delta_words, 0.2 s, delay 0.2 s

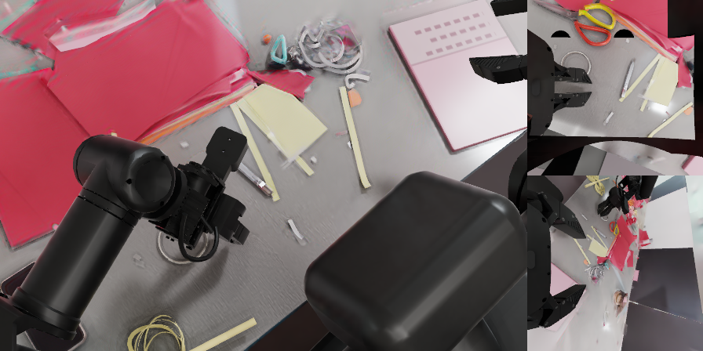R 307 768 568, -74 60 32, 42 3 91, 108. L -61 989 345, 9 99 14, 89 -2 -46, 20. Camera 1028, 0 91 41, 100 0 0

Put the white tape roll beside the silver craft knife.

L left 39 down 24 near 22 tipaway 1 tipleft 1 open 5
